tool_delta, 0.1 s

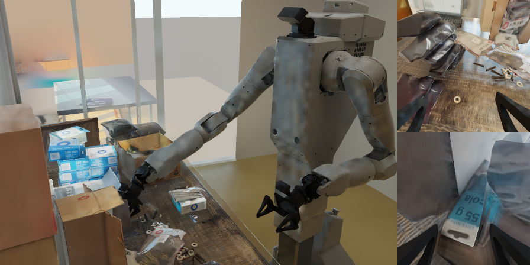R -329 843 1299, -41 52 -75, -88 0 48, 69. L 229 682 1014, -79 36 -50, -54 -3 84, 89. Base. Head -24 52. Camera 867, 0 34 94, 100 0 0

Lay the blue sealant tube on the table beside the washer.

R505502503500501500495 L500500500 B500500500
